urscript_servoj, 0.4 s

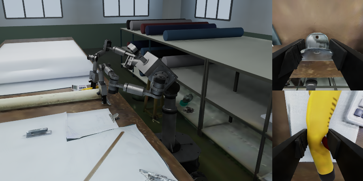R joints 84 32 -35 -94 99 78 40, 688 -350 44, 16 5 -98, 28 -96 -1, 38. L joints -59 92 8 -56 -106 91 -88, 621 -22 40, -6 -1 -100, 9 -100 0, 50. Base. Camera 820 1876 825, -23 -91 -34, -97 25 0
servoj([1.4607, 0.5607, -0.6155, -1.6380, 1.7303, 1.3696, 0.6906]) # right
rq_move(120) # right
servoj([-1.0295, 1.5971, 0.1483, -0.9832, -1.8478, 1.5924, -1.5278]) # left
rq_move(76) # left
set_base([0.000, 0.000, 0.0000])

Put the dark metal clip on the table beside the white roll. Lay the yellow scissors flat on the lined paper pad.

rq_move(255) # right
servoj([-1.0451, 1.6864, 0.2000, -0.9316, -1.8425, 1.5519, -1.5582]) # left
rq_move(219) # left
set_base([0.000, 0.000, 0.0002])
